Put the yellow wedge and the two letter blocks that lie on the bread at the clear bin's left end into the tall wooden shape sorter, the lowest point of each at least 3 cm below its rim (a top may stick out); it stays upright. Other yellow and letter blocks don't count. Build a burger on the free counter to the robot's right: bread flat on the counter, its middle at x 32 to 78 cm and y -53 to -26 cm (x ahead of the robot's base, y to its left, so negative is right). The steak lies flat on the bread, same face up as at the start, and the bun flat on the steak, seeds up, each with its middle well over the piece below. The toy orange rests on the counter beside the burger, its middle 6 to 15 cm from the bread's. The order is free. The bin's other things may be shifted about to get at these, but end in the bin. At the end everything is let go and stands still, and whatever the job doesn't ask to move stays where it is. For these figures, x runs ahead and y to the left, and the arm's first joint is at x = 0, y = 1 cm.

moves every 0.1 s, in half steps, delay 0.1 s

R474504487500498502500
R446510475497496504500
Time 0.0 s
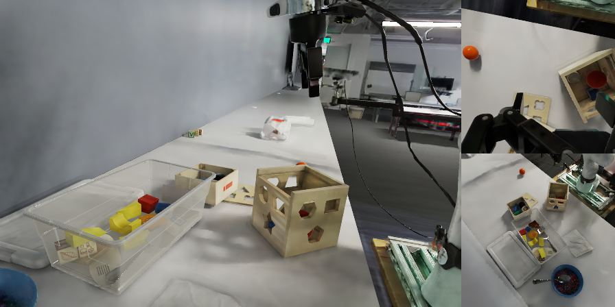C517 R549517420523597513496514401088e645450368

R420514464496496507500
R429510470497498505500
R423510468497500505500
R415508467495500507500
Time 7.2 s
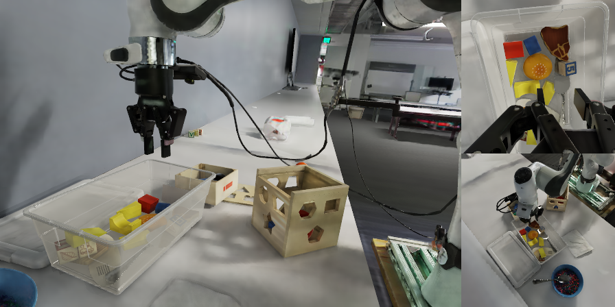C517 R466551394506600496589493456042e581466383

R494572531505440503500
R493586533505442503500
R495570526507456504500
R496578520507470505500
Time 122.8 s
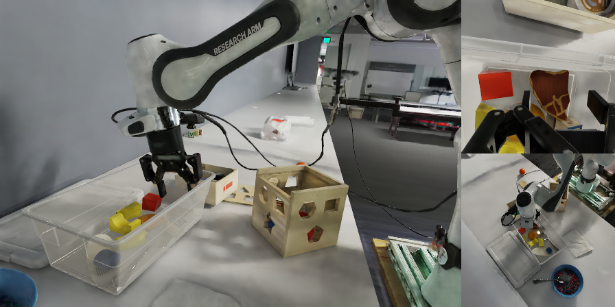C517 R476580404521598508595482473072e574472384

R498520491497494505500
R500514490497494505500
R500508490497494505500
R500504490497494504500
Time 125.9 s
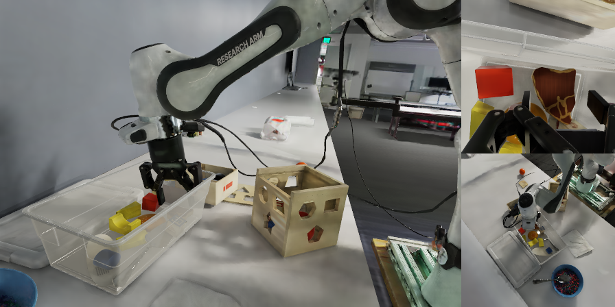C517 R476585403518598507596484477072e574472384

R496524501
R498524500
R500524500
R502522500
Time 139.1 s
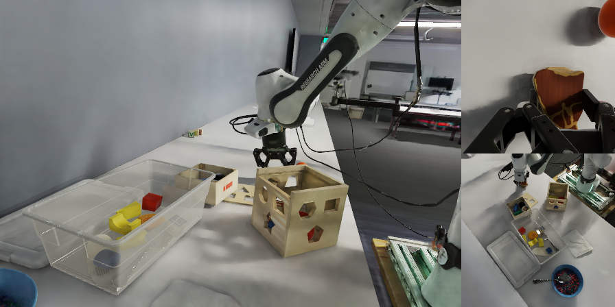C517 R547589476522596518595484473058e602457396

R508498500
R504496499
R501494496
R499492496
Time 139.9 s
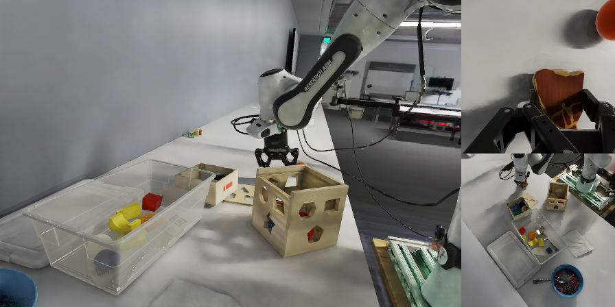C517 R548589476521596520595484474058e603457395

hold
hold
hold
R500500500500502498514
R500500500500502498512
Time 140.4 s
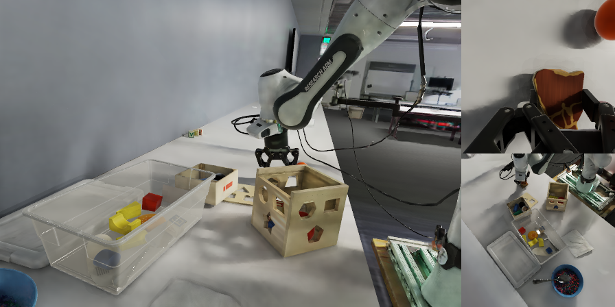C517 R548589476521596520595485474058e603457395

R500498500500500498512
R500496500498500498508
R500470500
R500444500
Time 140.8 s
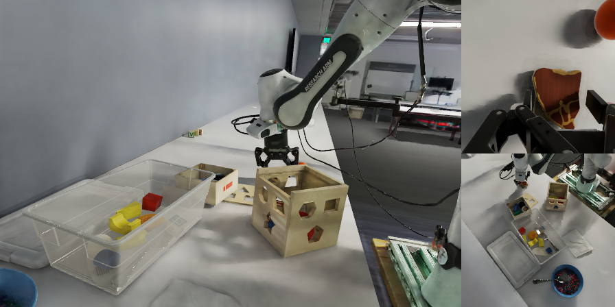C517 R548589476521595521595484473070e603456395

R498418502
R498404502
R496428499
R497456495
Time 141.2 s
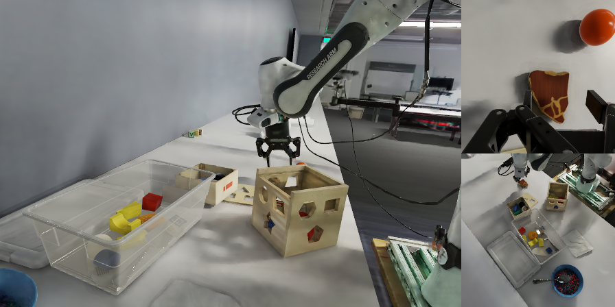C517 R549579476522595521595484472070e607454392

R495484495
R495498495
R495502495494496501500
R495502495494496501500
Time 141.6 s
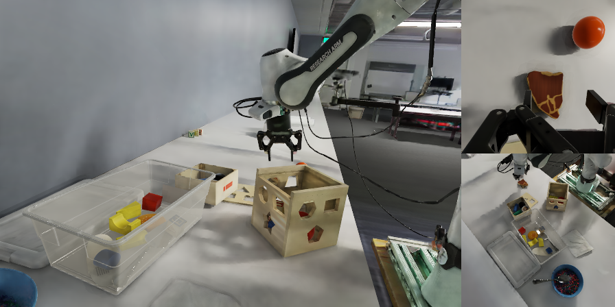C517 R549575476522595522595484472070e609453390

R495502495
R495502497
R494500499
R496500501
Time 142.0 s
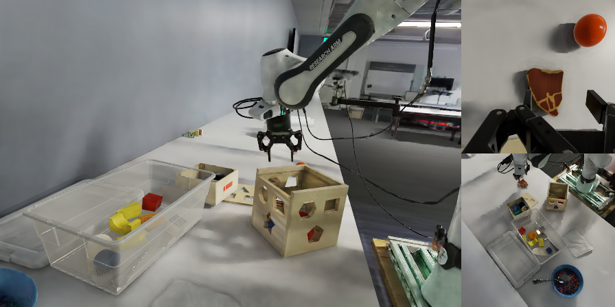C517 R549575476522595520595484474070e609453390

R497500504
hold
hold
hold
hold
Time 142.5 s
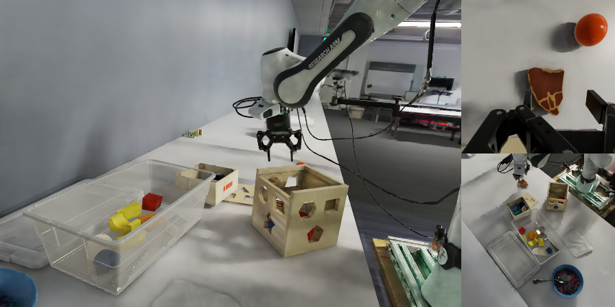C517 R549575476521596520595484474070e609453390

hold
hold
hold
hold
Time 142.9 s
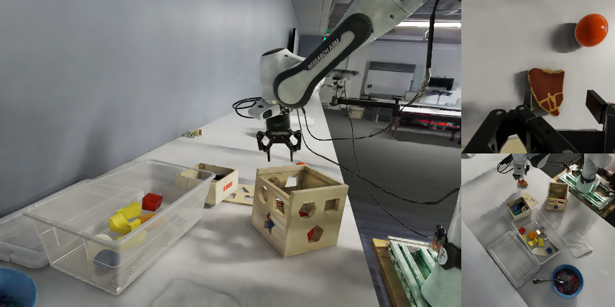C517 R549575476522596520595484474070e609453391

hold
R478494477500512502510
R458488457497522504510
R442484442497530504508
R431482435497534504500
R430482433497536504500
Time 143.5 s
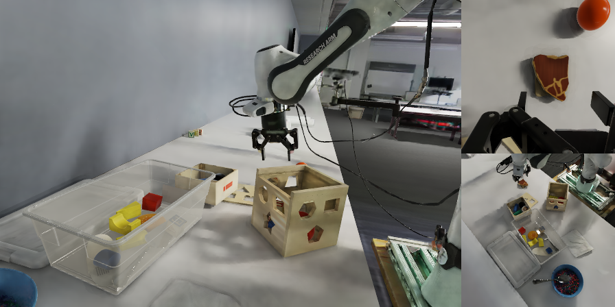C517 R543574470521596516593485466080e608453390

R431484435497538504500
R433486438497538504500
R433486438499540504500
R434486440499538504500
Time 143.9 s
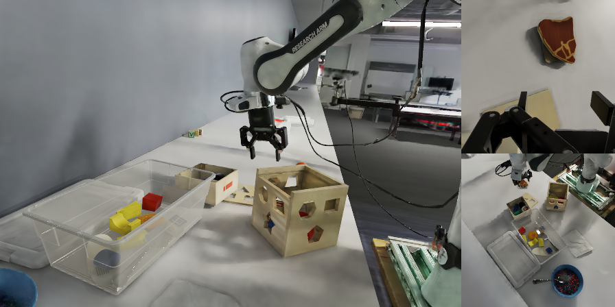C517 R533571460521597509586486451079e606454389

R432486440499540504500
R433484438499540504500
R434484440499538504500
R434484440499538504500
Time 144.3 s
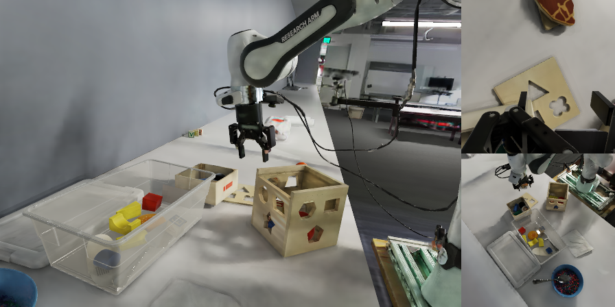C517 R522569449519598504577487437079e603455388

R432484440499540504500
R434484442501540504500
R434484442501540504500
R432486440501540504500
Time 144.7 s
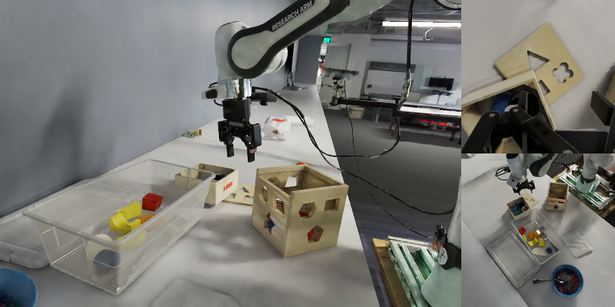C517 R512566440516599499565488425079e600456387

R436486440501538504500
R434486440501540504500
R434484440501540504500
R436484442501540504500
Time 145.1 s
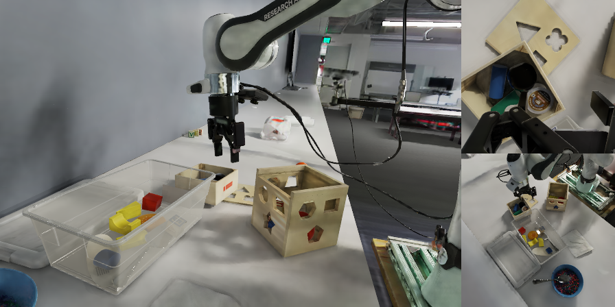C517 R502564430512599495551490415079e597456386

R434484442503540505500
R434484440503540505500
R434486442503540505500
R432486442503540505500
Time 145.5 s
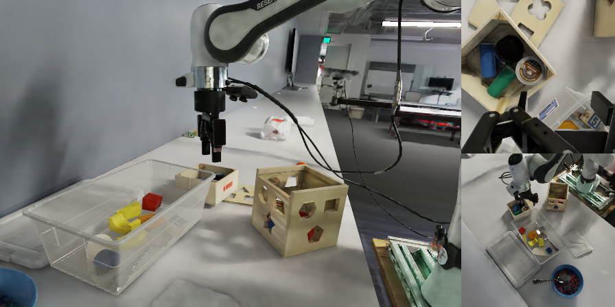C517 R492561420508599493535491407079e595457385

R430488441505540505500
R432488444505538505500
R430496443505540505500
R426502442505542507500
